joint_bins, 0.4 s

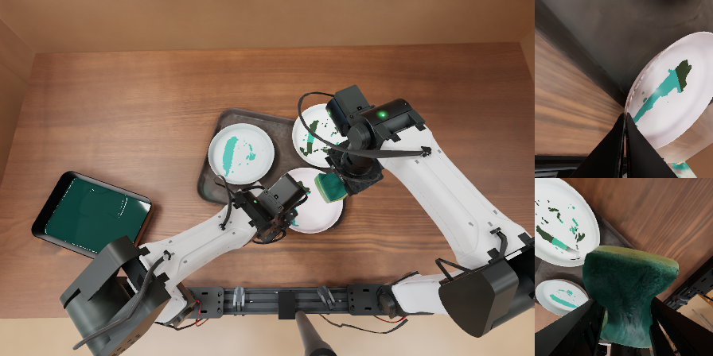R joints 23 93 81 -78 0 85, 262 -134 164, -1 0 -100, -88 -48 1, 47. L joints -50 91 47 -31 5 -89, 192 3 45, 11 -27 -96, 62 -74 28, 3. Camera 61 32 794, 31 1 -95, -2 -100 -1

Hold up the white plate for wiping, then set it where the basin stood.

128 128 128 128 128 128 99 128 120 141 114 129 128 0
